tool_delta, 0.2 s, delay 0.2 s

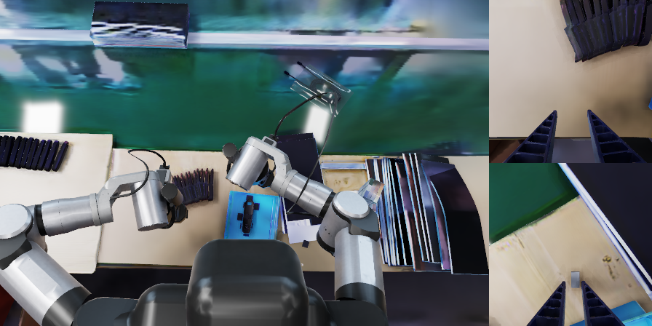R 42 1247 347, 11 97 21, 87 1 -50, 20. L -205 1172 208, 0 100 8, 100 0 -1, 37. Camera 1268, 0 95 30, 100 0 0

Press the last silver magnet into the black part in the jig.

R498502508499500500497 L500500500500500500501
